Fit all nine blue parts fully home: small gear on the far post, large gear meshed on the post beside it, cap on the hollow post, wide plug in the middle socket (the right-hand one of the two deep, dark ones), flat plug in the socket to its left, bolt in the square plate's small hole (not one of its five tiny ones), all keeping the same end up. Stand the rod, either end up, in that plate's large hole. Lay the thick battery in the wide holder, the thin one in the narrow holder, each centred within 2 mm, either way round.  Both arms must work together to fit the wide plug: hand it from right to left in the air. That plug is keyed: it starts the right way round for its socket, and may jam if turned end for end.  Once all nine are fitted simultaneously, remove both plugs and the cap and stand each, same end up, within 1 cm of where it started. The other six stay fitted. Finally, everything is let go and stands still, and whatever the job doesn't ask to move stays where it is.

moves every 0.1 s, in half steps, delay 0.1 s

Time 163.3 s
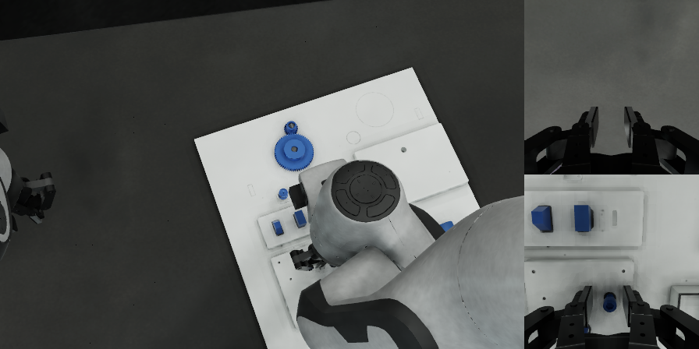C572 R525746300500600500594500533030e560590248 L421710305500600500594500535026e451585208

R529440496
R549428499
R577436503
R602450505503496499500
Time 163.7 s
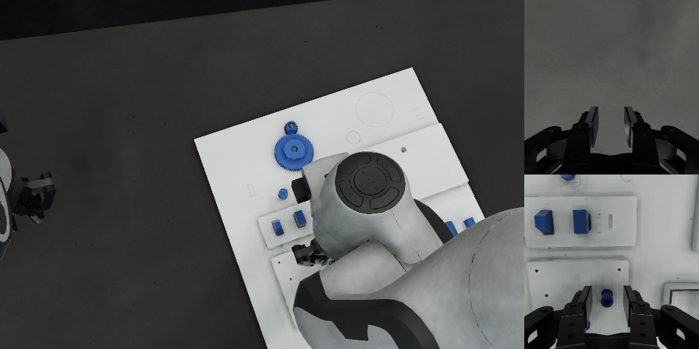C572 R527740301500600499594500533030e563588243 L421710305500600500594500535026e451585208

R619466502
R595476494
R592482492500496500500
R590482495500494500500
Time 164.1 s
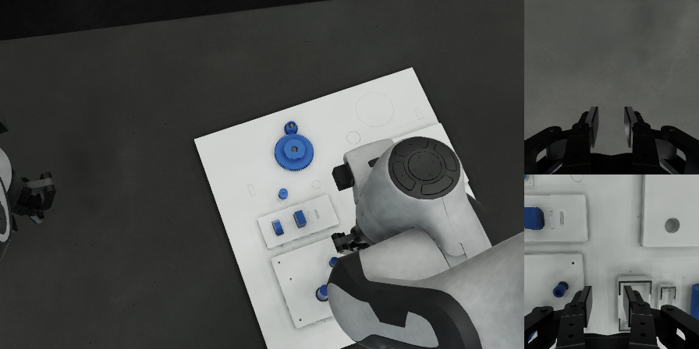C572 R540738304500600500594500533030e567587238 L421710305500600500594500535026e451585208

R599480499500494500500
R583480498500494500500
R586480497500494500500
R589480497500492500500
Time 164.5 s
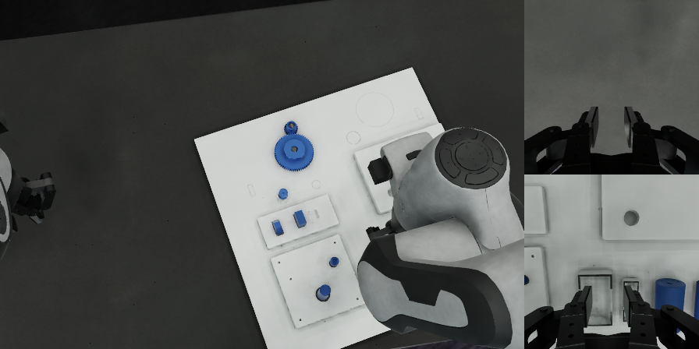C572 R551738306500600500594500533030e569586238 L421710305500600500594500535026e451585208

R598480498500492500500
R581480494502494501500
R579480493
R572478493502494501500
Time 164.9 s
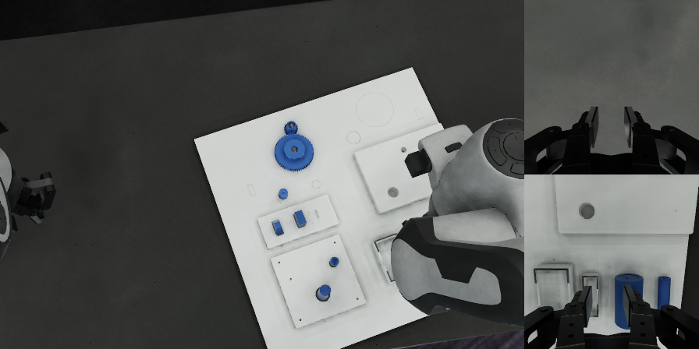C572 R563738308500600500594500534030e572586239 L421710305500600500594500535026e451585208

R569478493502492501500
R564478494502492501500
R554480495502494501500
R537480496502494501500
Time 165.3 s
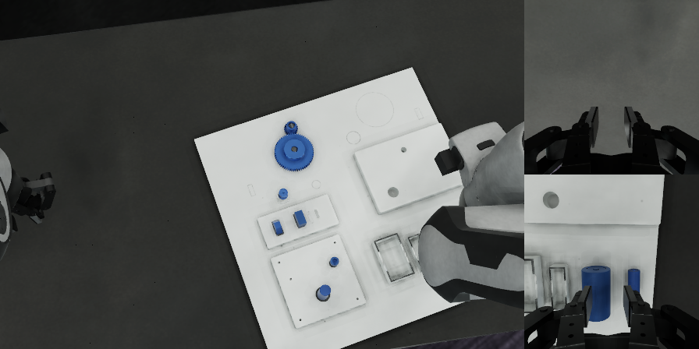C572 R573738309500600500594500535030e574586239 L421710305500600500594500535026e451585208

R527484496502494501500
R522490496501494503500
R522494496499494502500
R522498496
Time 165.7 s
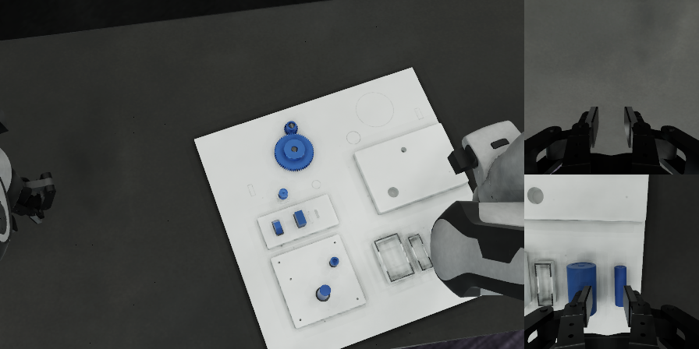C572 R576738309500600500593500536030e575586239 L421710305500600500594500535026e451585208

R524502497
R524506497
R523508498
R518506498
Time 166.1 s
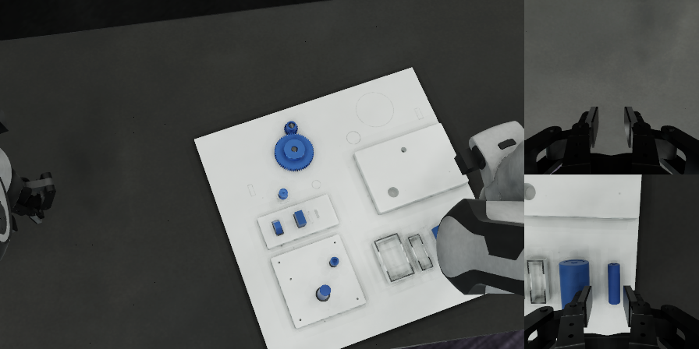C572 R579738309500600500593500536030e575586239 L421710305500600500594500535026e451585208

R513504499
R508502498
R508500498
R508500498
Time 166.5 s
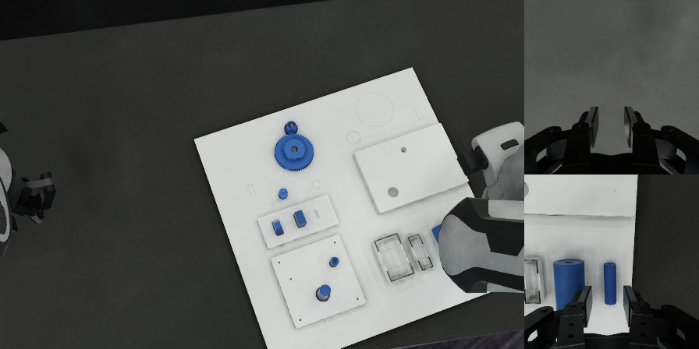C572 R580739309501600500593500536030e576587240 L421710305500600500594500535026e451585208

R507498497
R504498498
hold
R497498498
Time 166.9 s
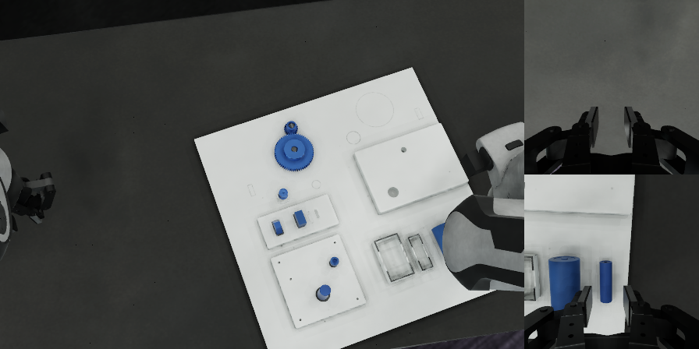C572 R581739309500600500593500538030e576587240 L421710305500600500594500535026e451585208

R494498498
R494498498
R496498499
hold
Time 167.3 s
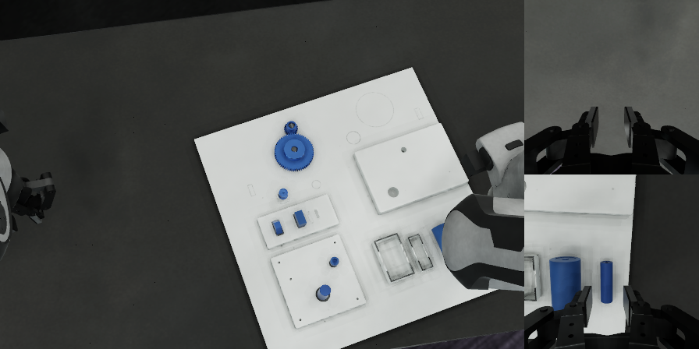C572 R581739309500600500593500538030e576587240 L421710305500600500594500535026e451585208

hold
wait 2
R499514497500500500493
R499524497500500500493
R499534497500500500494
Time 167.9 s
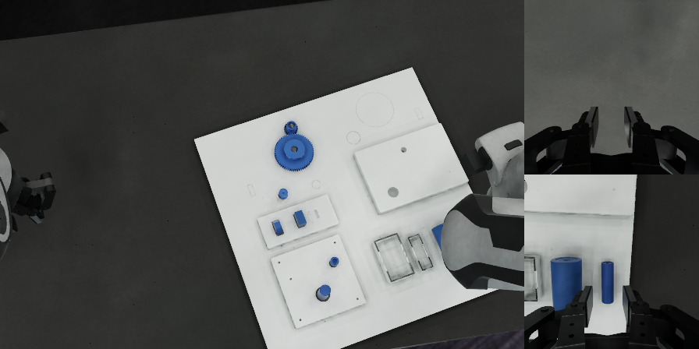C572 R580739309499600500593501537023e576587241 L421710305500600500594500535026e451585208

R500532500
R500534500
R500532500
R501530503
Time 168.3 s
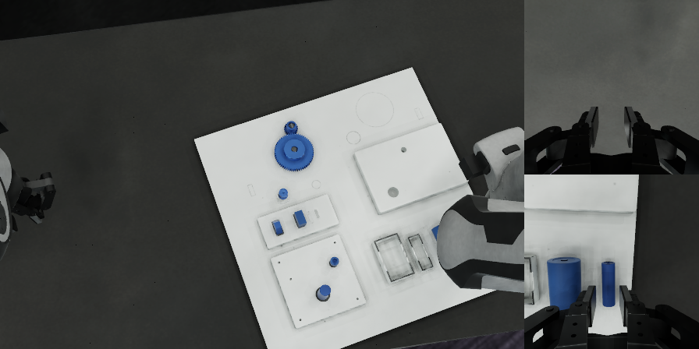C572 R581743309499600499593501537023e575588244 L421710305500600500594500535026e451585208

R499526504
R499524504
R500524507
R500522507
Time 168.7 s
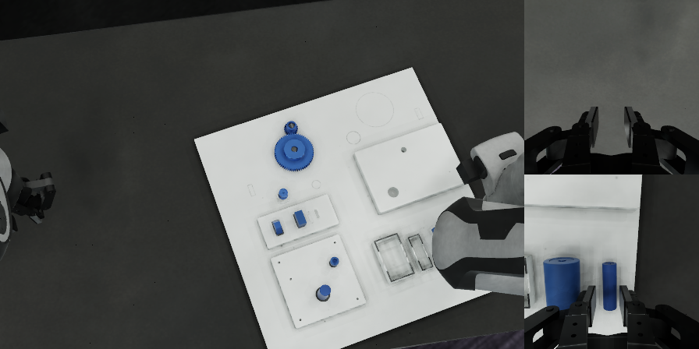C572 R580746308499600499593501537023e575589248 L421710305500600500594500535026e451585208

R502520508
R502516508
R502512508
R504510508
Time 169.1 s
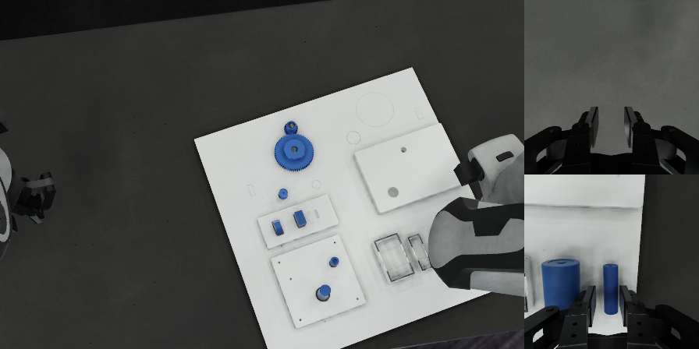C572 R580747308499600499593501537023e574589250 L421710305500600500594500535026e451585208

R503508507
R503508507
R503508507
R502506504
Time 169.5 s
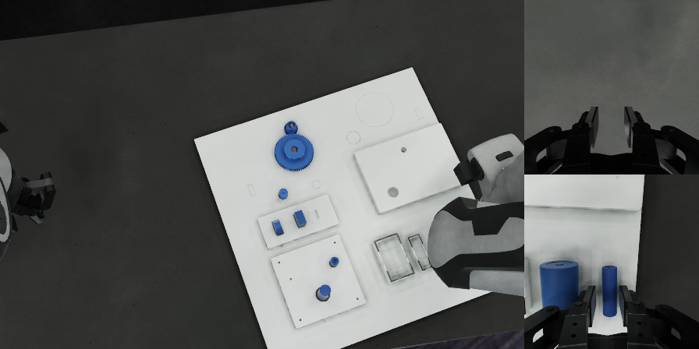C572 R580747309499600500593501537023e574590251 L421710305500600500594500535026e451585208

R501504503
hold
hold
hold
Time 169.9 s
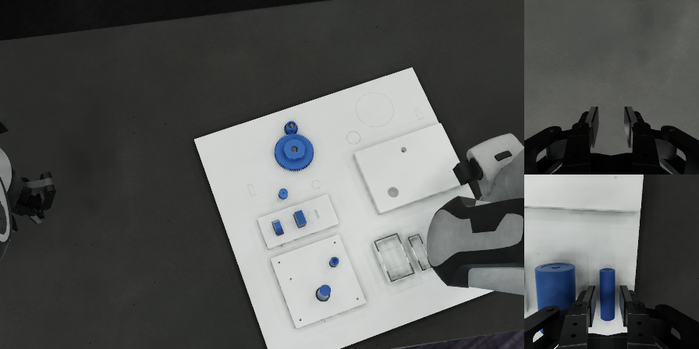C572 R581748309500600499593500538023e574590253 L421710305500600500594500535026e451585208

hold
hold
R498498499502500501477
R498498499502500501477
R501498498500500500479
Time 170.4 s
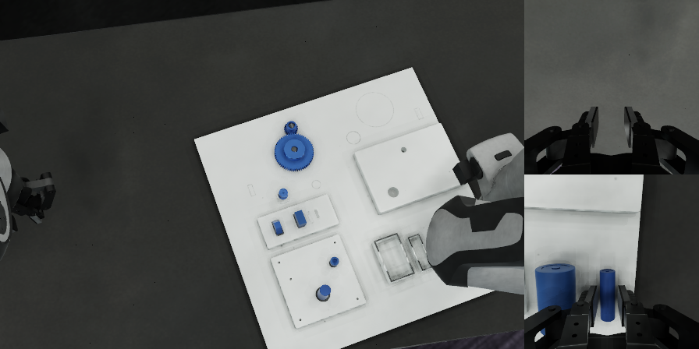C572 R580748309500600500593500538017e574590253 L421710305500600500594500535026e451585208

R501498496500500500487
R502498497500500500487
R502498497500500500487
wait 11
R499484497
R499470497
R497440498
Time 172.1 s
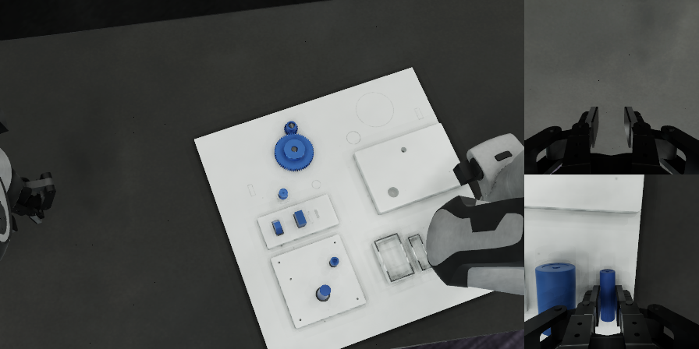C572 R581748309500600500592500539014e574590251 L421710305500600500594500535026e451585208

R494414498
R480392494500508500490
R467380488502510501490
R445400475502510501490
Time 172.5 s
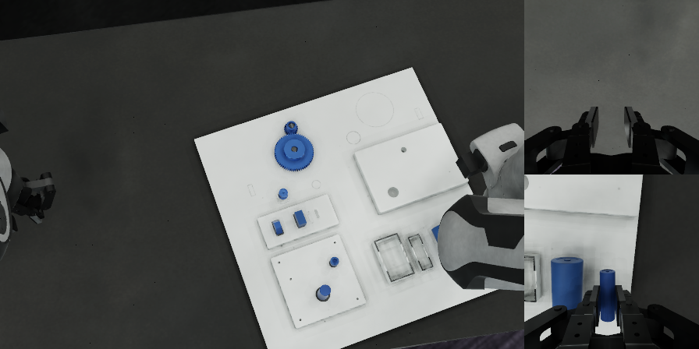C572 R580739309500600499592500540014e575587240 L421710305500600500594500535026e451585208

R424426466502510501490
R415452462503510499490
R412490463500510500490
R418514467500510500490
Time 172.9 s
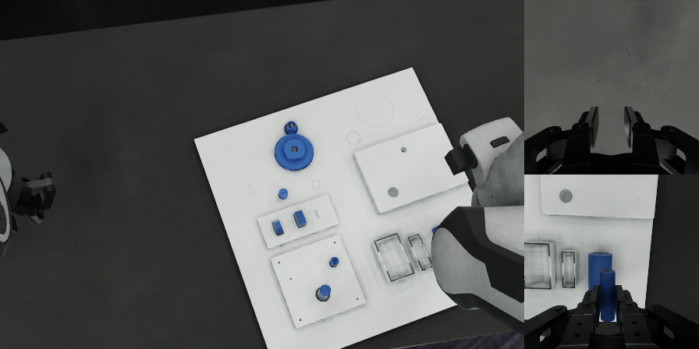C572 R571728306500600501593500537014e575585222 L421710305500600500594500535026e451585208

R435524476499510502490
R455534489499508502490
R469540499498508503490
R479544506498508503490
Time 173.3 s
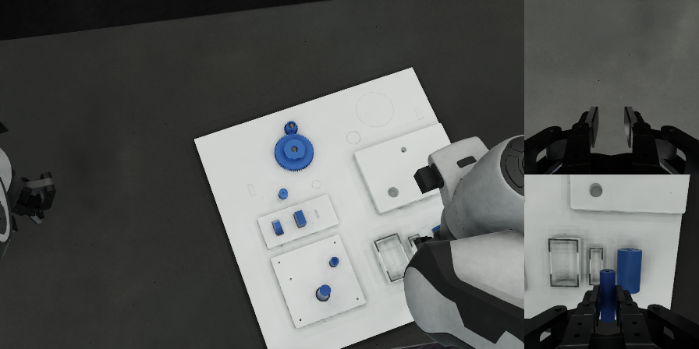C572 R563730301501600501593498537014e575585220 L421710305500600500594500535026e451585208

R482540509498508503490
R483538511498508503490
R483536511498508503490
R483534511498508503490
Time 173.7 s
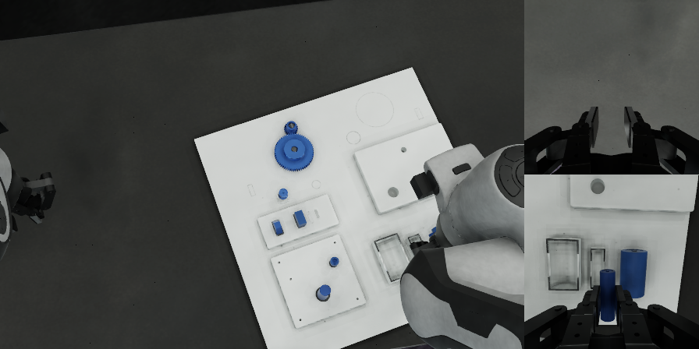C572 R563734300501600501593499537014e574585225 L421710305500600500594500535026e451585208

R483534511496508502490
R483534511496508502490
R485534512496508502490
R484528513499508502490
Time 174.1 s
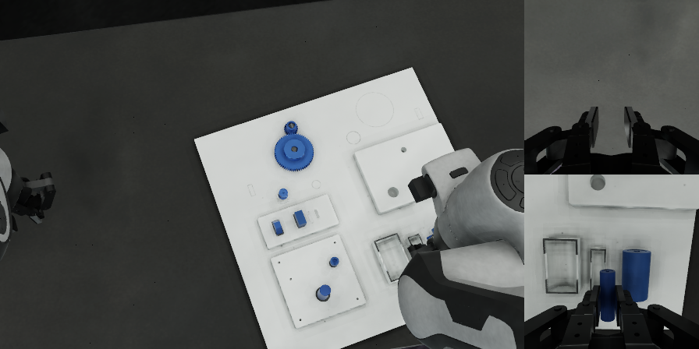C572 R563737300501600501593499537014e573585229 L421710305500600500594500535026e451585208

R484522513499508502490
R486516514499508502490
R486512514499508502490
R486512514499508502490
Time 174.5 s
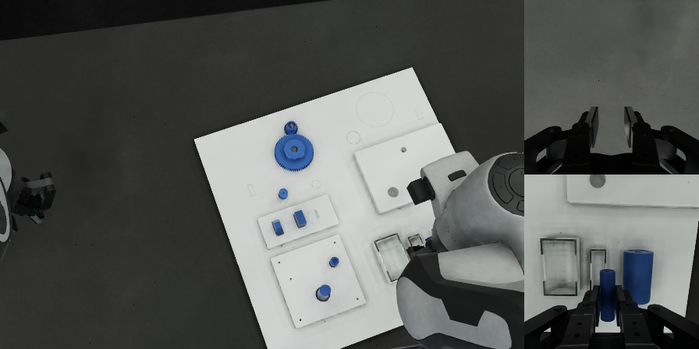C572 R563738300501600501593499537014e573585232 L421710305500600500594500535026e451585208

R486512514499508502490
R487512513497506501490
R491510511
R494506508
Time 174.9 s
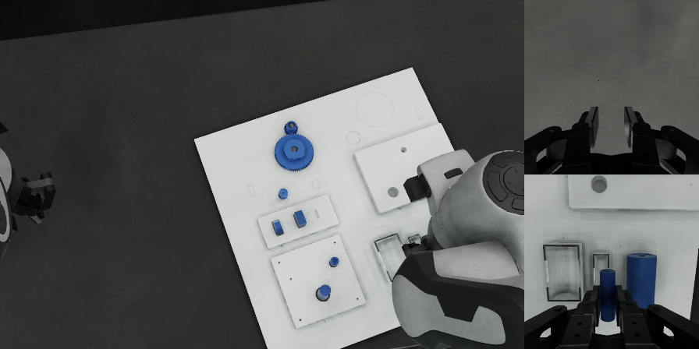C572 R561739301500600501594500534014e572586234 L421710305500600500594500535026e451585208

R499504504
hold
R504496498
R504494498
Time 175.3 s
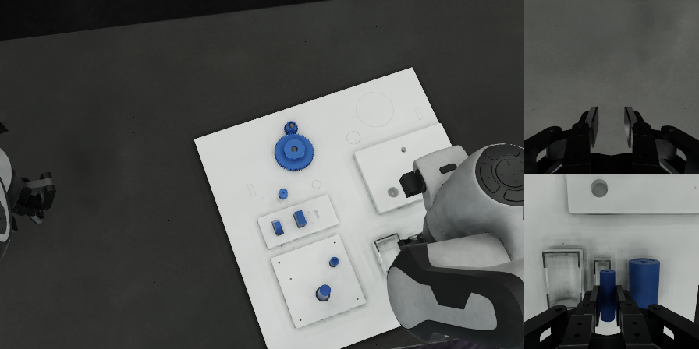C572 R560740302500600500594500533014e571586237 L421710305500600500594500535026e451585208

R502494497
R501494498
R501494498
R501494498
R501494498
R501494498
R499498497
R499502497
R498504496
R497506498
R497508498
R498510496
R498512496
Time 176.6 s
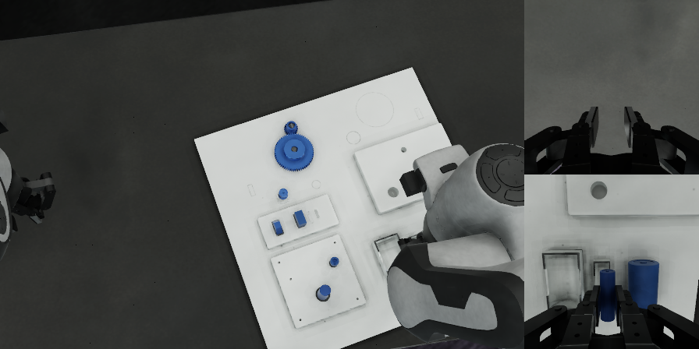C572 R560740302500600500594500533014e572586237 L421710305500600500594500535026e451585208

R498514496
R496516495
R496518495
R495520497
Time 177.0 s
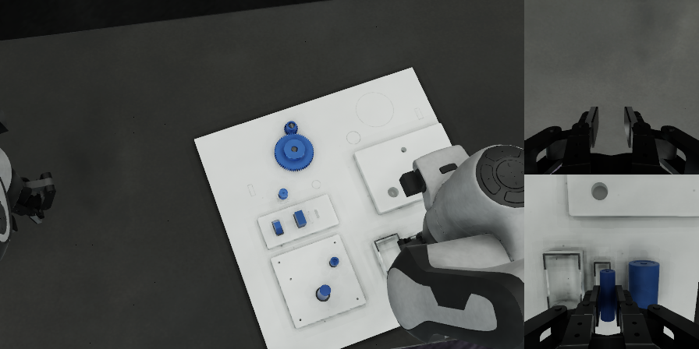C572 R560740302500600501594500534014e571586237 L421710305500600500594500535026e451585208

R495522497
R495524497
R495526497
R495526497
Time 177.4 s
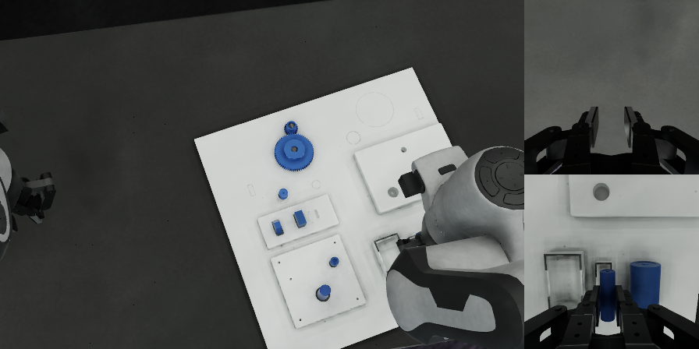C572 R560741302500600501594500534014e571586238 L421710305500600500594500535026e451585208

R495526497
R494526498
R494526498
R493526500
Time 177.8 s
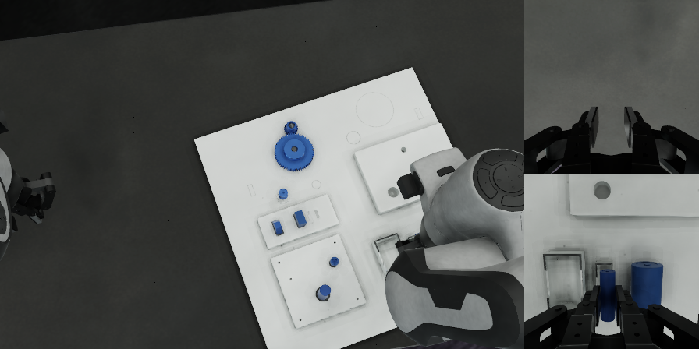C572 R560742302500600501594500534014e571586239 L421710305500600500594500535026e451585208

R493526500
R493526500
R493526500
R493526500
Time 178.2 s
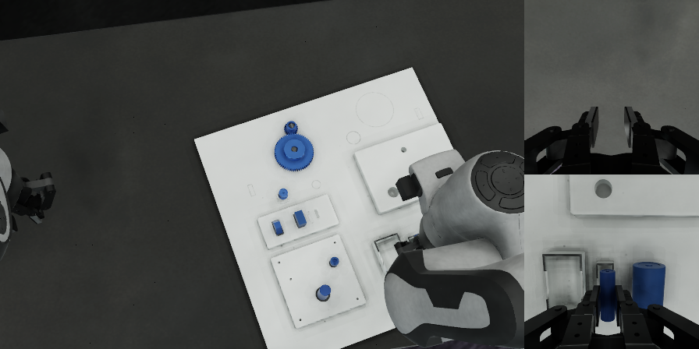C572 R559743302500600501594500534014e571587241 L421710305500600500594500535026e451585208

R494526501
R493524503
R493522503
R493520503
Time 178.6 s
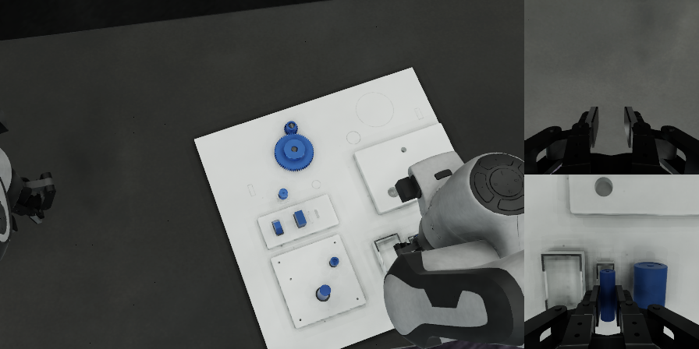C572 R559744302500600501594500534014e570587242 L421710305500600500594500535026e451585208

R493518503
R493518503
R493518503
R495514504
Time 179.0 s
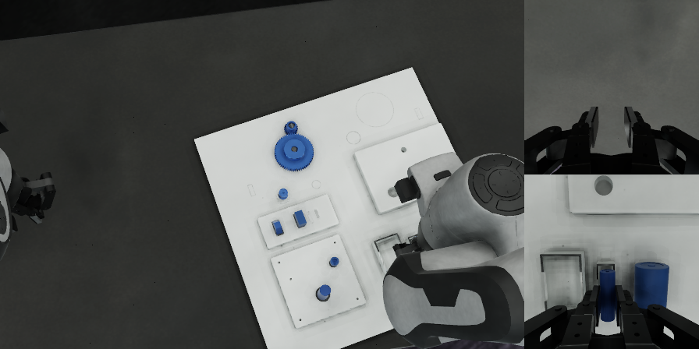C572 R559745302500600501594500534014e570587243 L421710305500600500594500535026e451585208

R495510504
R498502503
hold
hold
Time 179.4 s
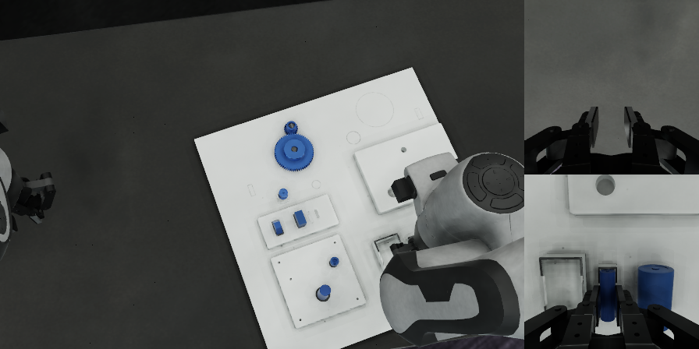C572 R559746302500600500594500534014e569588246 L421710305500600500594500535026e451585208

R499500502
R499502504
hold
R501502503
hold
hold
hold
hold
hold
hold
hold
hold
hold
hold
hold
hold
hold
R499502504
R498502506
R498502506
R498502506
R499502504
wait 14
R499500504
R499498504
R499496504
R499496504
R499496504
R501496503
R501496503
R501496503
R501496503
R501496503
R501496503
R501496503
R501496503
R501496503
R501496503
R501496503
R501496503
R501496503
R501496503
R499492502
R500488500
R501484498
R501480498
R504476498
R506474499
R507472497
R509472494
R509472494
R509472494
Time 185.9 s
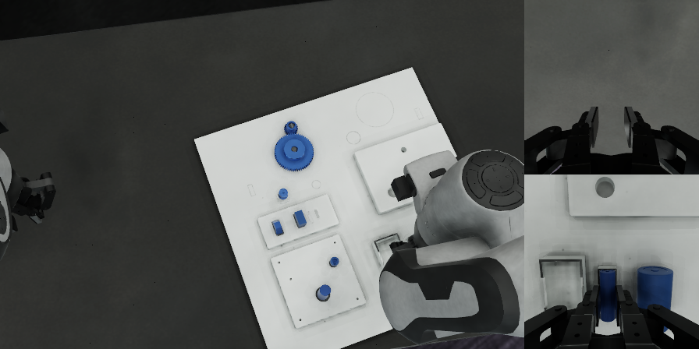C572 R559746302500600500594500534014e570588245 L421710305500600500594500535026e451585208

R509472494
R509472494
R509472497
R507474500
R506480499
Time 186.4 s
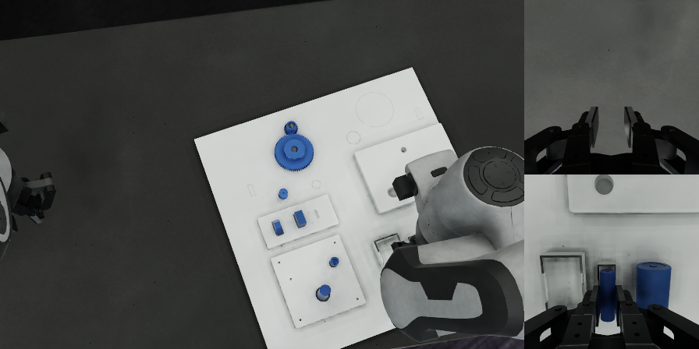C572 R559744302501600498594500533014e570587243 L421710305500600500594500535026e451585208

R504488498
R502496497
hold
R502504501
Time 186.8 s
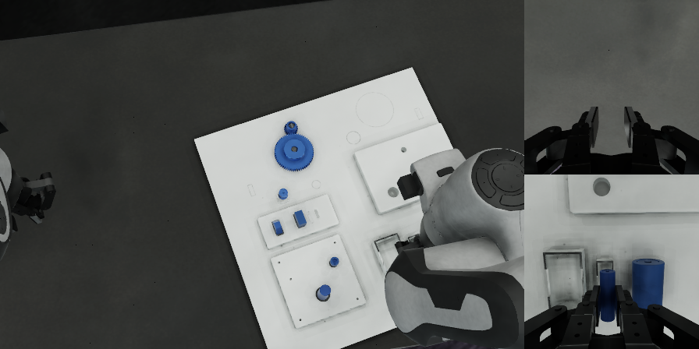C572 R560742301500600500595500533014e571586239 L421710305500600500594500535026e451585208

R501506503
R501504506
R501504506
R501504506
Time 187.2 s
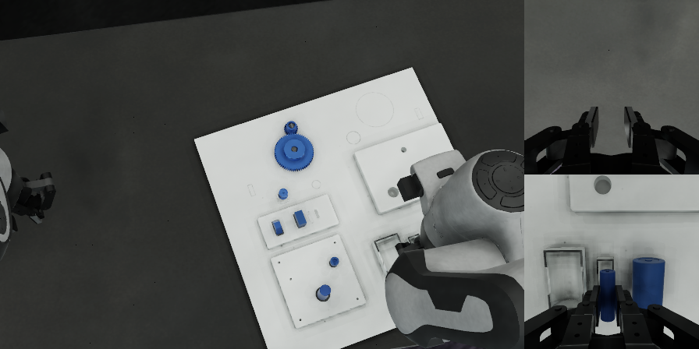C572 R560742301500600500594500533014e571586239 L421710305500600500594500535026e451585208

R499504504
R499504504
R499504504
R499508504
R497510505
R497514505
R497516505
R495518504
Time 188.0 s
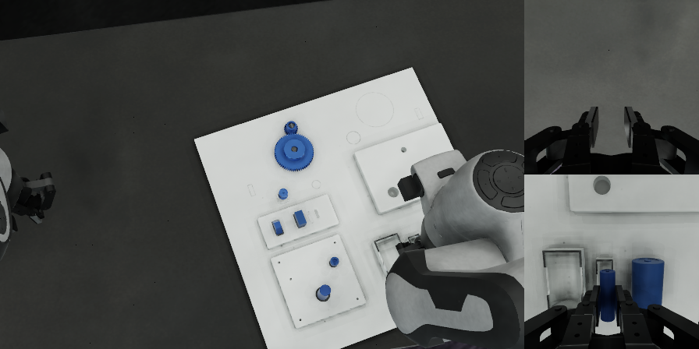C572 R560742301500600500594500534014e571586239 L421710305500600500594500535026e451585208

R495518504
R494516506
R494514506
R491514506
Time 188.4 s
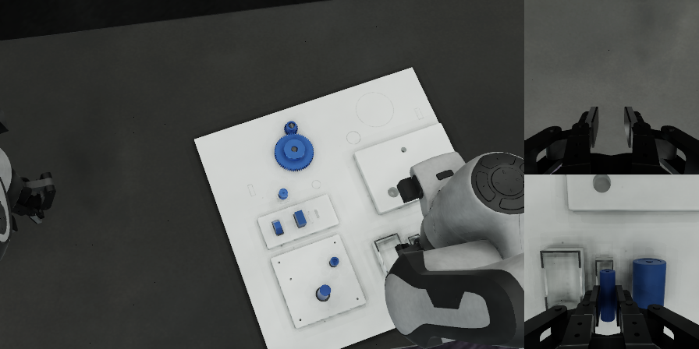C572 R560743301500600500594500534014e571587241 L421710305500600500594500535026e451585208

R491512506
R491512506
R491512506
R492512504
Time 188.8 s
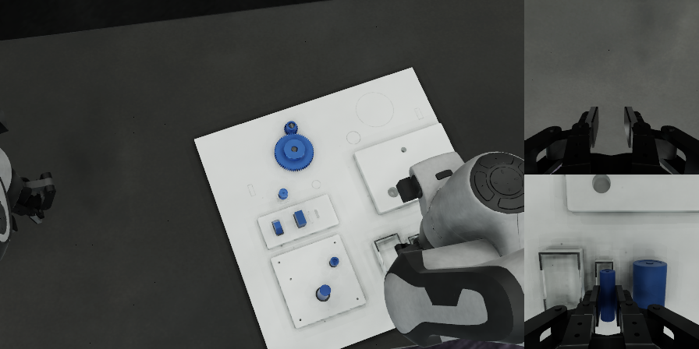C572 R560744302500600500594500534014e570587242 L421710305500600500594500535026e451585208

R491512503
R491510503
R491510503
R491508506
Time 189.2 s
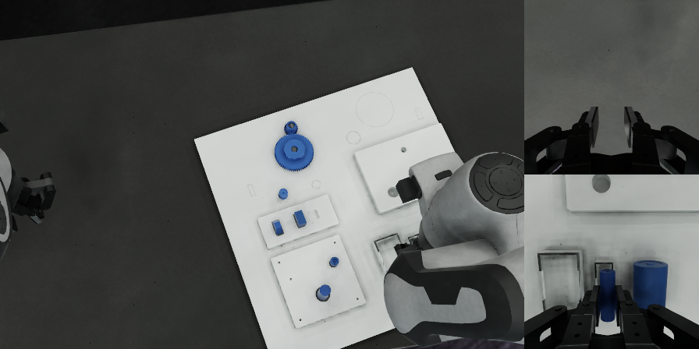C572 R560745302500600500594500534014e570587243 L421710305500600500594500535026e451585208

R491508506
R491508503
R492506502
R493504500
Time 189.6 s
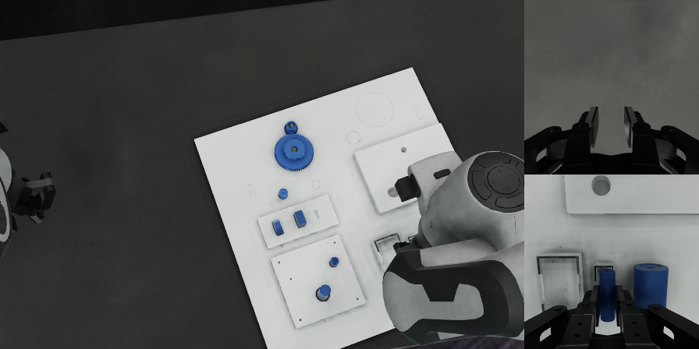C572 R559745302500600500594500534014e570588244 L421710305500600500594500535026e451585208

R496502499
hold
hold
hold
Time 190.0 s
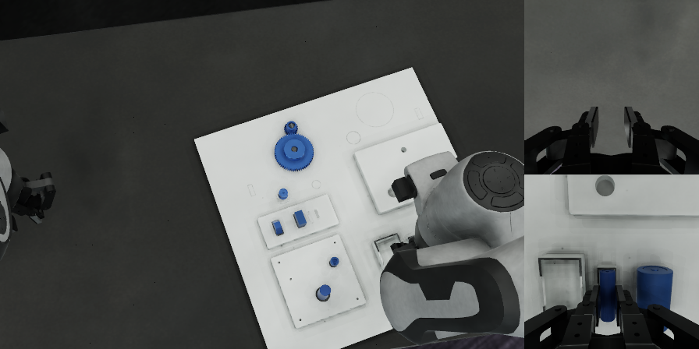C572 R559746302500600500594500534014e569588246 L421710305500600500594500535026e451585208

hold
hold
hold
hold
hold
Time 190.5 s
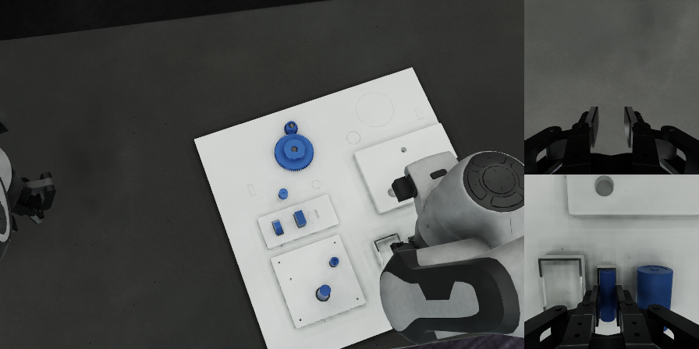C572 R559746302500600500594500534014e569588246 L421710305500600500594500535026e451585208

R498498499499500502514
R498498499499500502508
R500488500500498500508
R503480499
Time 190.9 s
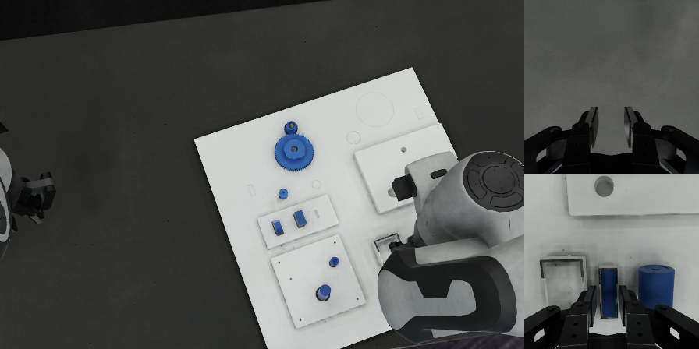C572 R558746302500600500595500532022e569588245 L421710305500600500594500535026e451585208

R509464501
R512450501
R529444503
R544446505
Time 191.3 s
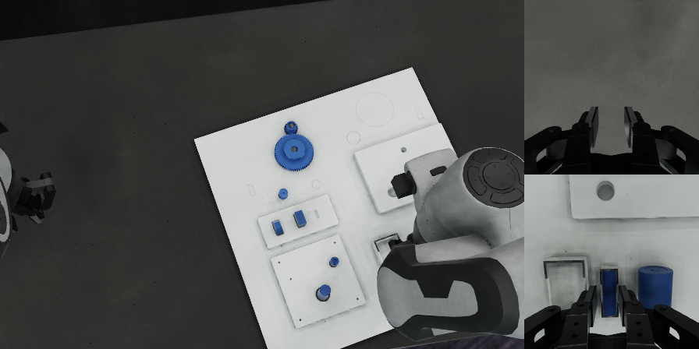C572 R558743303500600500595500532022e570587242 L421710305500600500594500535026e451585208

R554454505
R558464503
R553472499498494499500
R542478494498494499500
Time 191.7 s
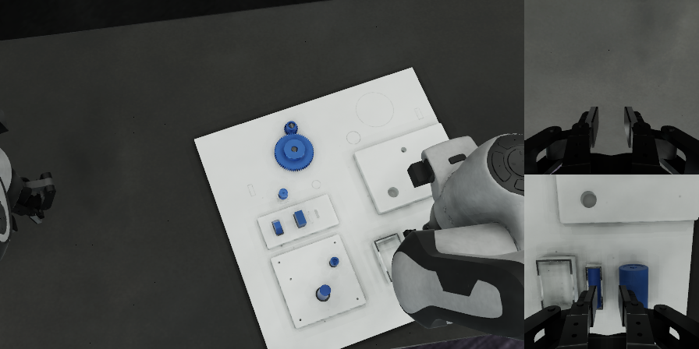C572 R563739305499600500595501531022e572586237 L421710305500600500594500535026e451585208

R535486494498494499500
R531494494499494497500
R531498494499494497500
R532502495499494497500
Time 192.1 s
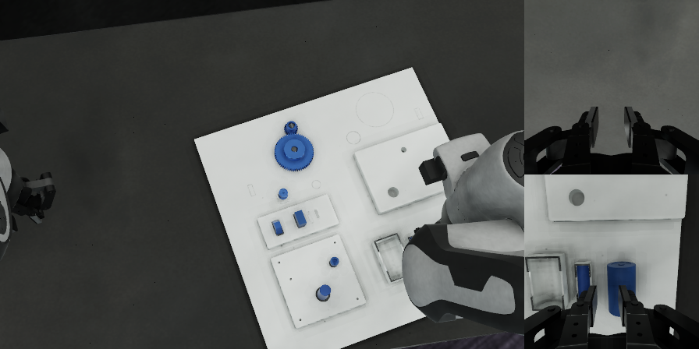C572 R566738305499600500595501532022e573586236 L421710305500600500594500535026e451585208

R534506496498494499500
R529506496498494499500
R525506495
R519506496
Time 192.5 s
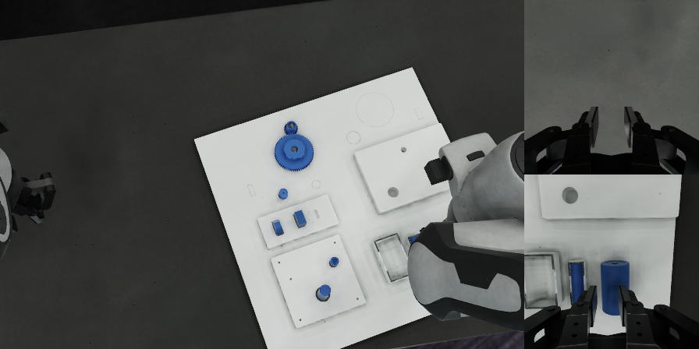C572 R567738305499600500595501533022e574586236 L421710305500600500594500535026e451585208

R518506495
R518506495
R518504495
R512504496
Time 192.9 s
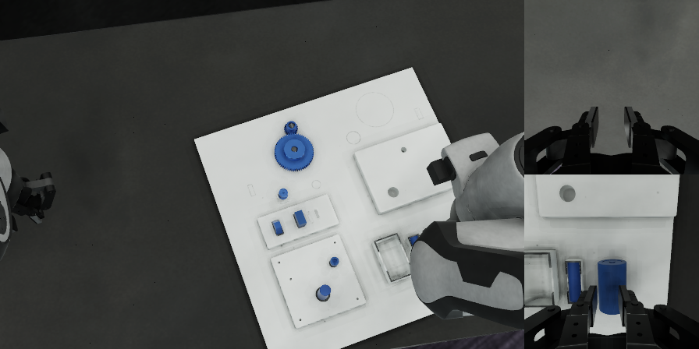C572 R569738305499600500594501534022e574586236 L421710305500600500594500535026e451585208

R507502497
hold
hold
hold
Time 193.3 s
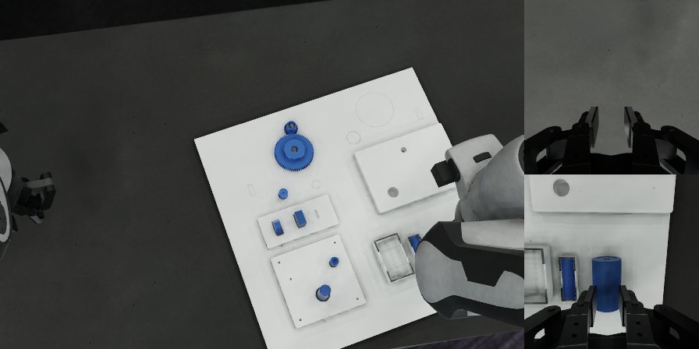C572 R570739305500600500594500535022e574586236 L421710305500600500594500535026e451585208

hold
R498512499500500500525
R497522501500500500525
R497528501502500501522
